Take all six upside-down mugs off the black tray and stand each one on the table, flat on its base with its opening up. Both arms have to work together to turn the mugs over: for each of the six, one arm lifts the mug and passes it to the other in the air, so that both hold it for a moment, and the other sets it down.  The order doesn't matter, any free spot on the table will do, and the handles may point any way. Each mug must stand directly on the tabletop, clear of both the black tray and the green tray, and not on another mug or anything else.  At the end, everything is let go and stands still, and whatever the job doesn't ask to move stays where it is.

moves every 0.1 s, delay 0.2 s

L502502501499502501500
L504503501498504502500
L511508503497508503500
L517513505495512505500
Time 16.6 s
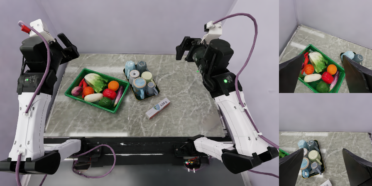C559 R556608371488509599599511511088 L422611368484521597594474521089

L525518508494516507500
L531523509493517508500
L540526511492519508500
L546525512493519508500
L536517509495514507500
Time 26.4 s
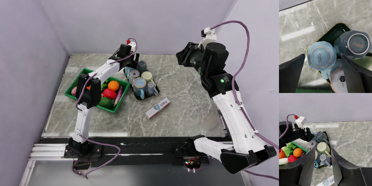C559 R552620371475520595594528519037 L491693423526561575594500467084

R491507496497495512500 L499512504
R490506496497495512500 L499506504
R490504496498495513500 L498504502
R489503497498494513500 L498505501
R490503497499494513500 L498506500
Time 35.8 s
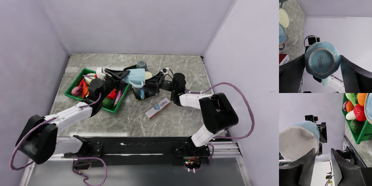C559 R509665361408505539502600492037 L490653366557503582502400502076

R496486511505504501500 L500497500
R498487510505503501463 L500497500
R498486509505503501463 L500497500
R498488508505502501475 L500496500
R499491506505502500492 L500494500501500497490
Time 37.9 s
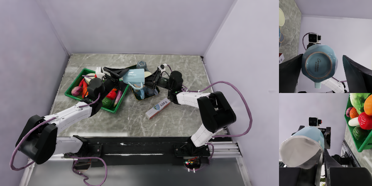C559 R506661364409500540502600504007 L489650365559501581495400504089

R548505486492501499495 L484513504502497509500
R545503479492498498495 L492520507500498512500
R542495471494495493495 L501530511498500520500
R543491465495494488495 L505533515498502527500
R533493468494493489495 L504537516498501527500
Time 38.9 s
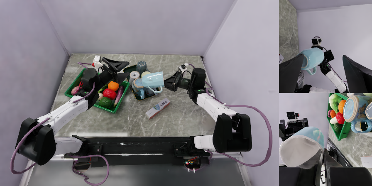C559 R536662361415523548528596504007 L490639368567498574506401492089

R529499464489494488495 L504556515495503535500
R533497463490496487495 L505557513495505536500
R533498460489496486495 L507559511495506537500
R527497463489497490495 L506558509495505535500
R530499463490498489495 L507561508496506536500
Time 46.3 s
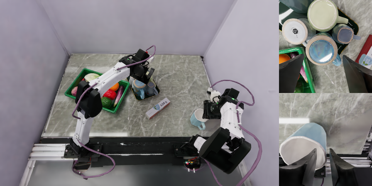C559 R604699324497594534600503501030 L509683382530583547585499447089

R504480507504501498505 L497532497
R503472507504501498500 L498525499
R504469508505501498500 L499518500
R504470508505501498500 L498516500
R502474505504501498500 L497516498
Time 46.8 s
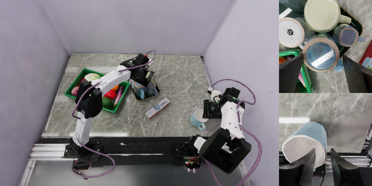C559 R604695325498594535600502501036 L510690382530583548585500447089

R501477504503500499500 L496516496
R502478505503500499500 L496517494
R502479505503501499500 L496517493497501502500
R502481506504500499500 L495517493497501502500
R502482506504500499500 L496515493497501502500
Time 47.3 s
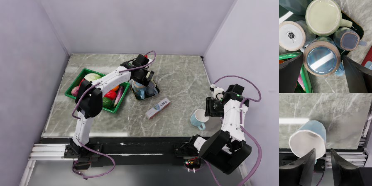C559 R604690325498594535600502501036 L510691383530582549585500448089

R502482506504500499500 L496516493497501502500
R502483507504500498500 L496515493497501502500
R503485507504500498500 L496515493497501502500
R503488507504500498500 L496514493497501502500
R503489506504501498500 L496514493497501502500
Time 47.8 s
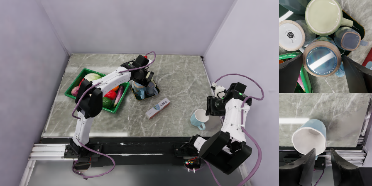C559 R604687325498594535600502501036 L510692383530582549585501448089

R503490507504501498500 L497512494
R503490507504501498500 L499506496
R503490507504501498500
R502493505503501499500
R501496503
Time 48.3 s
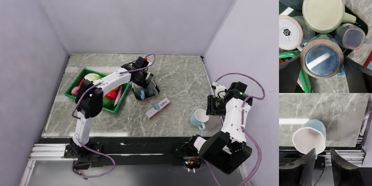C559 R605686325498593536600501501036 L509695382529583547585501447089

R500499502
hold
hold
R499499502501500502500 L500501499500500500460
R497499502501500504500 L500501499500500499460
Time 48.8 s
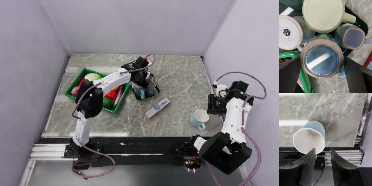C559 R605684326499593537600500500036 L509695382529583547585501447089

R493497504501500508500 L500501499500500500460
R489496505500500511500 L500501499500500500460
R484495506499500515500 L500499499500500500460
R478495506498500517500 L500497499
R472494507498500519500 L500491499
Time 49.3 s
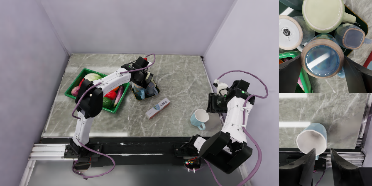C559 R604682328496592540600505500036 L509695382529583547585501447087

R467493508498500519500 L500486499
R464493510498500520500 L500478499
R461493510498499520500 L500469499
R461493511498500520500 L500461500
R462492511498500520500 L501454501
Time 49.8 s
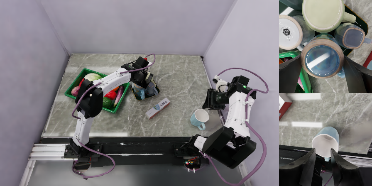C559 R596679333479589540597523500036 L508695381528584546585501447087

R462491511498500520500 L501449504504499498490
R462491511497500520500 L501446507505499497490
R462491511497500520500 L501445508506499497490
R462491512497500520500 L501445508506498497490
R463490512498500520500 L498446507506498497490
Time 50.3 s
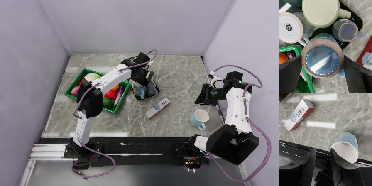C559 R585676337464584541592539500036 L509688380528586542584500446087

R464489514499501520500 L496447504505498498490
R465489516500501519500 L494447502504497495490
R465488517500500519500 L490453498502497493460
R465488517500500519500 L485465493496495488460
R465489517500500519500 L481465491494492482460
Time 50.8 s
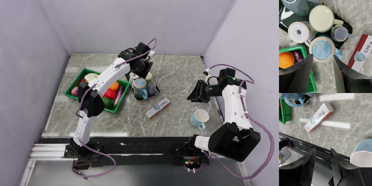C559 R572672342448575540582558498036 L511671381533582546584497446044

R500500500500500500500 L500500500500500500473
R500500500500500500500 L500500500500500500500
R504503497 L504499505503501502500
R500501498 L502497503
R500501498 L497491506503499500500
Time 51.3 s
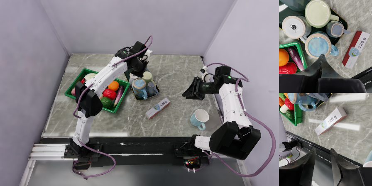C559 R568670345442571541577564497036 L510673378536584540584489447000

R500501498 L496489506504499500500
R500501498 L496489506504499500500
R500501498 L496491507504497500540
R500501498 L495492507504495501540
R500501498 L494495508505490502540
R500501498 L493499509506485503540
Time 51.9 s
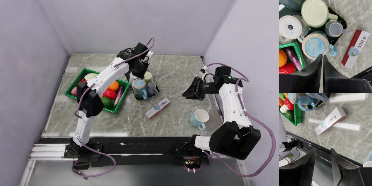C559 R568670345443571541577564497036 L511674378536585539584489447022

L491503510506480503540
L491508509506479504534
L491503507506482503512
L491499508507482502506
L492498508507482502500
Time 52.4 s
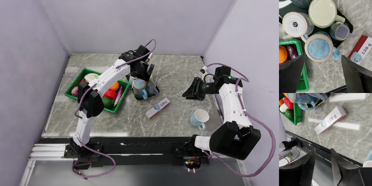C559 R568670344442571540577564498036 L509678380526585545591494458085

L492497508507483502500
L493497507507483502500
L493500506506483502500
L493502505505485502500
L493503504504488502500
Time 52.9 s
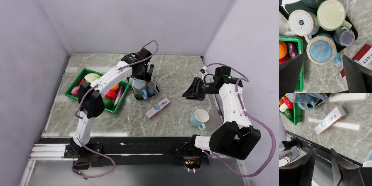C559 R568670344442571540577564498036 L508679381517584552596498472088

L494504504503491502500
L494504503503493502500
L495503503503495502500
L495502503502496502500
L496499503503496502500
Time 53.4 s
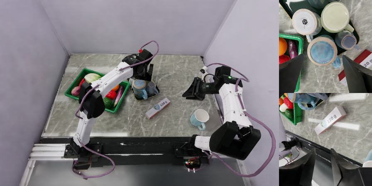C559 R568670344442571540577564498036 L507680382512583555598499480088

L496498503503496501500
L496498503503496502500
L497499502502497501500
L498499501
hold
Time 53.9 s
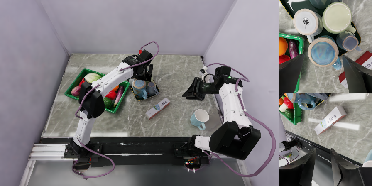C559 R568670344442571540577564498036 L507681382509582557598501483088

hold
hold
hold
L500499498
L500499498499500500500
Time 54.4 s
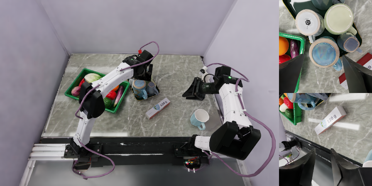C559 R568670344442571540577564498036 L506681382508582557599502484088

L501501496498500500500
L501502495
L501508495
L500515496
L500521497
L501518500
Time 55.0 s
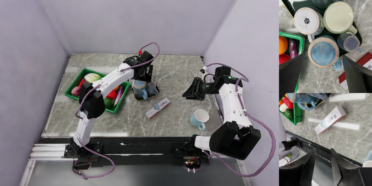C559 R568670344442571540577564498036 L506683381507583556599502484088

L503510502
L502507502
L498508500
L497506501
L500501503
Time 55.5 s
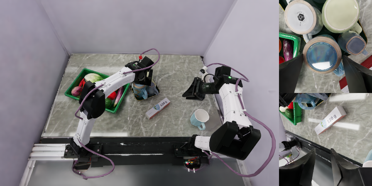C559 R568670344442571540577564498036 L506692380506584555599503484088

L501500503
L500500503
L500500503
L500498502
L500497503
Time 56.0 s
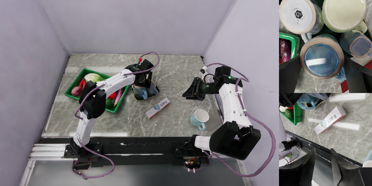C559 R568670344442571540577564498036 L506696380506583555599503484088

L500495503
L500494502
L500493502
L500493502
L500493502
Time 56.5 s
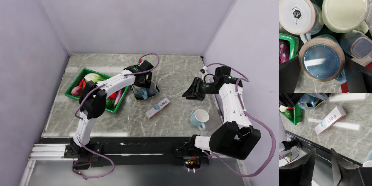C559 R568670344442571540577564498036 L506697380506583555599503484088

L500494502
L500494502
L500494502
L500494501
L500495500
L500496500
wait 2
L499502499
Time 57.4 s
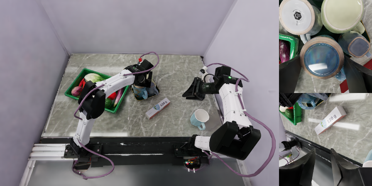C559 R568670344442571540577564498036 L507695380508582556599501484088

L499502499
L499502499
L499502499
L499502500
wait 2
L500502500499500500460
L500501500499500500460
L500501500499500500460
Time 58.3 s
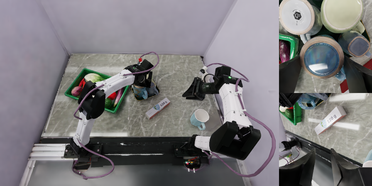C559 R568670344442571540577564498036 L507695380508582556599501484087

L500501500499500500460
L500501500499500500460
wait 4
R499500500500500501500 L500499500
R498499501500500502500 L500497500
R496498502500500505500 L500492500
R493497503500500508500 L500486500
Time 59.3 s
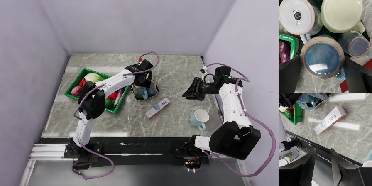C559 R568670344442571540577564498036 L507695380509583556599501484087

R488496505500500510500 L501478500
R484496506500500512500 L500472502
R481496508499499513500 L500468504503499501490
R478495509499499514500 L501466505503499501490
R475494510499499514500 L502466506504499500490
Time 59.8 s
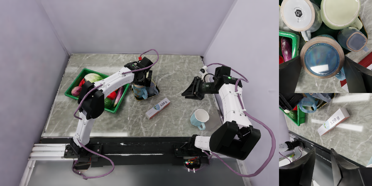C559 R566669345439568542574568498036 L506691379509585552598500482087

R474495510499499515500 L503466506504499500490
R475494511499499515500 L502467505504499500490
R475493511499499515500 L502468505503499501490
R475493512499499514500 L501468504503499501490
R475494511499499514500 L499468502503499501490
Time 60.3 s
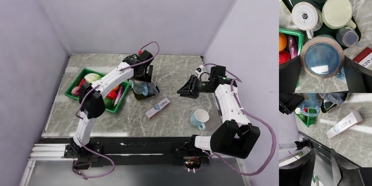C559 R559668349431559542564577498036 L507679379509585553598500482087

R475494511499499514500 L497469499503499498490
R475493512499499514500 L495468497502498494490
R475493512499499514500 L494468496502498486490
R476492512500499514500 L493460496503496478490
R476493512500499514500 L492451495504495471490
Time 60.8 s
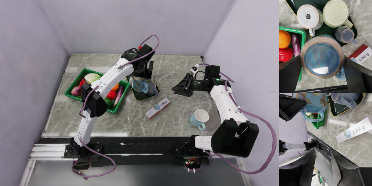C559 R552667352425551542555584497036 L506673378510586551598499482087

R476492512500499514500 L494440496507494465490
R476491512500499514500 L501438499509494461490
R476491512500498513500 L505444500509495460490
R477491512500498513500 L508455500508496460490
R477492513501498513500 L510462501507496460490
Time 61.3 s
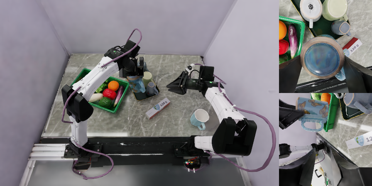C559 R543665356419540542542591496036 L497663373530583547595471491087

R477493512501499513500 L510466501507497460490
R477494511501499513500 L511464502508497459490
R477493511501499513500 L511460503510497458490
R478493512502498512500 L511457502511497457490
R478493512502498512500 L511454502512498457490
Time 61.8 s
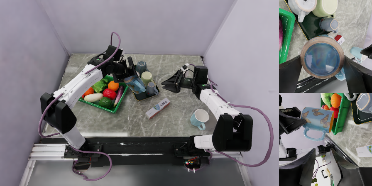C559 R536664359414529542530595495036 L492665369551572547581441502087

R478493512502499512500 L510452501512498457490
R478494510502499512500 L509451501512499458490
R480494510502499511500 L509451501513499460490
R485493509503500509500 L510450502513500465490
R487493509503501508500 L510450501514501467490
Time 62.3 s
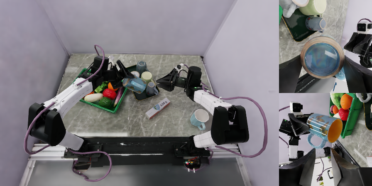C559 R529664363411520541519598495036 L490665367567554551557419510087

R489494507503501508500 L509449501514501469490
R489496507503501507500 L506451499514501469490
R489498507502501508500 L504452498513500467490
R489498507502501509500 L503451497513500465490
R491497506502501509500 L503451497514500468490
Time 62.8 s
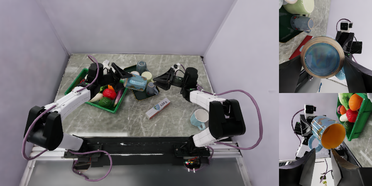C559 R525663365409511540510599496036 L490665366576535555533407513087

R493497505502501507500 L503449498515501473490
R496495504502502505500 L504450499516502479490
R497495503503502503500 L504456499515502485490
R497497502502501502500 L503465499513502489490
R497500501 L502473498511501491490
